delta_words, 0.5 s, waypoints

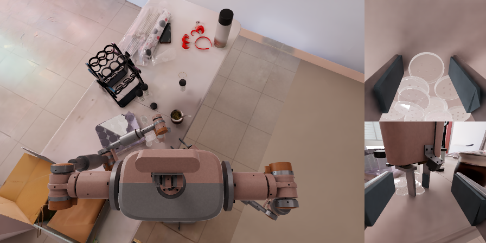R -45 1267 304, -69 4 73, 73 -1 69, 60. L -138 1340 386, 0 100 -1, 8 -1 -100, 47. Camera 1355, -1 94 33, 100 1 0

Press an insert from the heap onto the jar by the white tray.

R right 0 tipaway 0 close 1 L right 9 up 2 away 1 tipaway 0 close 19
